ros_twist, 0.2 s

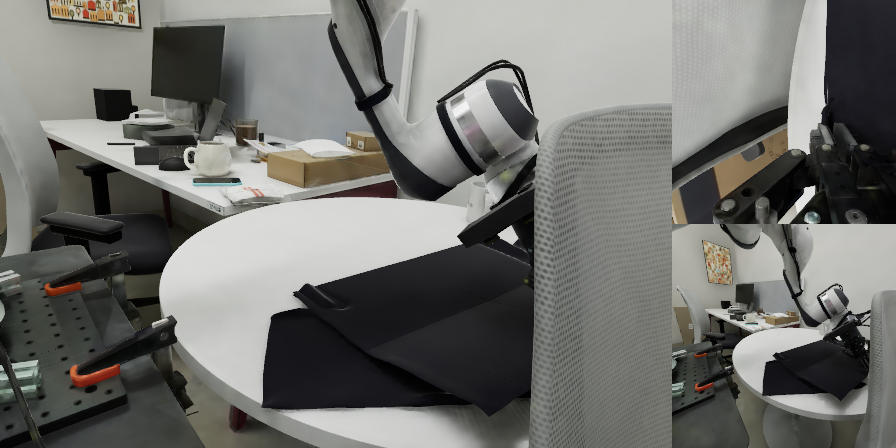R 642 -375 70, -3 -69 -72, 3 72 -69, 9. Camera 81 -541 345, 60 73 -33, 79 -61 6

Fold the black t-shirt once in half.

twist: {linear: {x: 0.000, y: 0.000, z: 0.000}, angular: {x: 0.00, y: 0.00, z: 0.00}}
gripper: {position: 0.000}
